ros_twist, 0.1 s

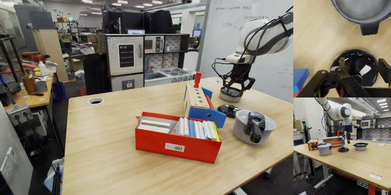R 601 -115 83, -1 -2 -100, -82 -57 2, 58. Camera 249 639 392, 77 -46 -45, -51 -86 2

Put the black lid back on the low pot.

twist: {linear: {x: -0.032, y: 0.055, z: -0.016}, angular: {x: 0.00, y: 0.00, z: 0.00}}
gripper: {position: 0.058}
